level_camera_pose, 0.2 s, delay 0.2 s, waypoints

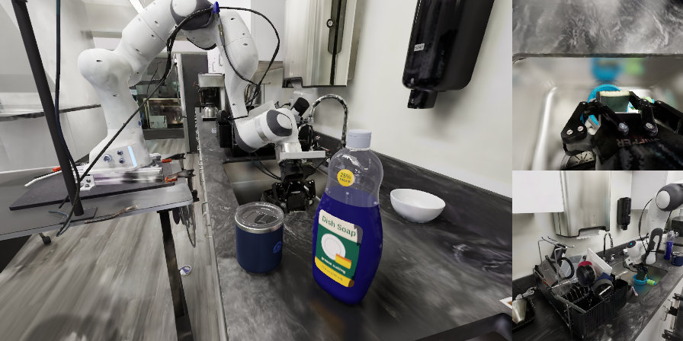R 132 368 646, 12 82 -55, -97 -3 -25, 66. Camera 464, 0 33 94, 100 0 0
R533592412512582445403497475066

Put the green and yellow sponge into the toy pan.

R535601411514582444403499475026
